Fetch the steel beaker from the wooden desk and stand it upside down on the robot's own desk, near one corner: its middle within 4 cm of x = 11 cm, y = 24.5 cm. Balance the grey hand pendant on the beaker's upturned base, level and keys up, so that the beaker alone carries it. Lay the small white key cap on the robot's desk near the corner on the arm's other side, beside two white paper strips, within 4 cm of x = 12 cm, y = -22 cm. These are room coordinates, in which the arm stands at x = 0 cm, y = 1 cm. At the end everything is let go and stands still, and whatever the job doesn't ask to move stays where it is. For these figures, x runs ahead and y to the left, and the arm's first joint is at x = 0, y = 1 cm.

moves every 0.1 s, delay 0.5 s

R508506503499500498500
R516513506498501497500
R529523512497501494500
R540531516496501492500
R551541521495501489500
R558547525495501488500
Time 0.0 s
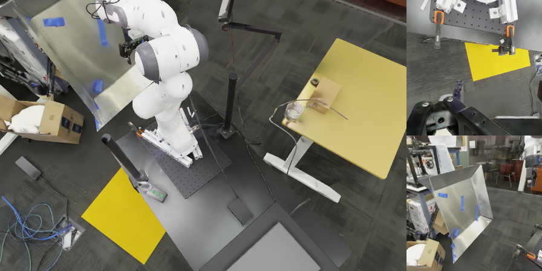C562 R417736471502594466432477430087e474643395

R563552527494501487500
R566555527493501486500
R568555527492500485500
R569555527491500485500
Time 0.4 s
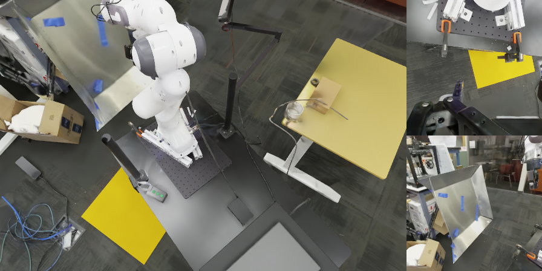C562 R426743474508592462429479433087e470641399

R569554528491499485500
R570553530491499485500
R572553529491499485500
R573553529490499485500
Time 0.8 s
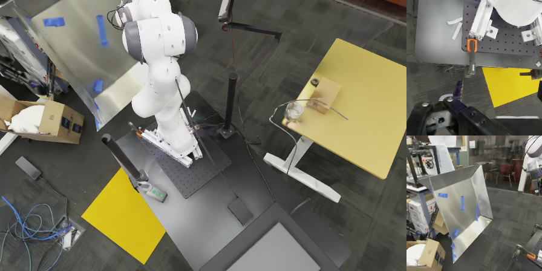C562 R445758480519588456425484436087e462639411

R574553527489498485500
R575553526489497485500
R577553524488496485500
R578553522488496485500
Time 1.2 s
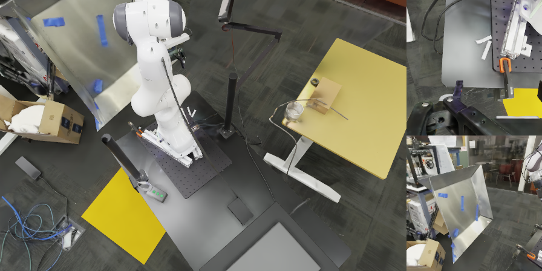C562 R465774485530580448423489438087e452641431

R579552520488495485500
R580552518488495486500
R581550516488494486500
R583549514488494486500
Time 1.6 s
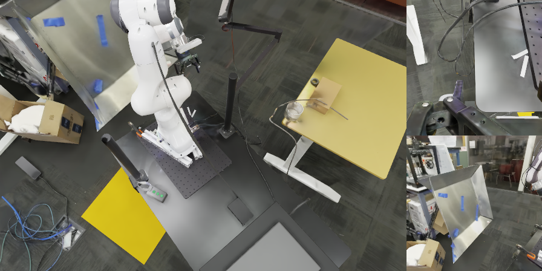C562 R485789489540570440422493438087e444651454

R584546511488493486500
R585544509488492486500
R587540505489491486500
R587538502489491486500
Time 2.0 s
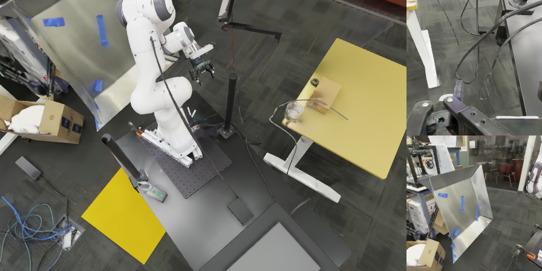C562 R507803491550556434423496437087e440669474

R588533498490490486500
R589531495491489486500
R590527492492487487500
R589524490493487487500
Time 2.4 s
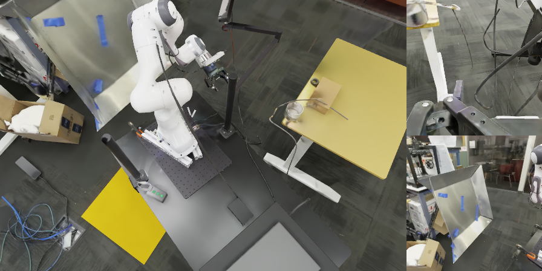C562 R531816490561540432426498433087e443690487

R589521488493486487500
R588519487494485487500
R583517488494485489500
R577516488495486490500e540549492
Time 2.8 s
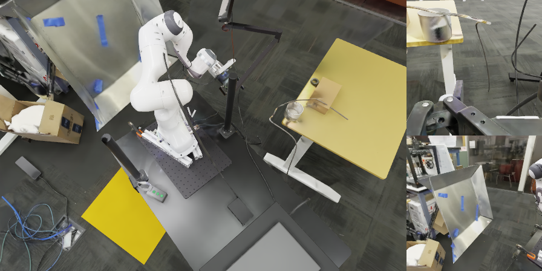C562 R556824486571525434433499426087e448711493

R565513491496487492500e540537491
R555512493497489494500
R542509496499492496500
R532506499500493497500e530509493
